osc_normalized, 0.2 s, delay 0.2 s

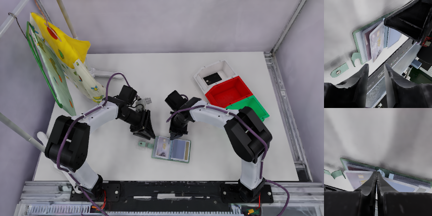R 237 -9 21, 3 30 -95, -12 -95 -30, 0. L 222 82 71, -11 -68 -72, -11 -71 69, 25. Camera -134 2 972, 48 3 -88, 1 -100 -3

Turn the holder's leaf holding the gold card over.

[0.000, 0.000, 0.000, 0.000, 0.000, 0.000, 1.00, -0.027, -0.029, -0.035, 0.012, -0.001, -0.007, 0.39]
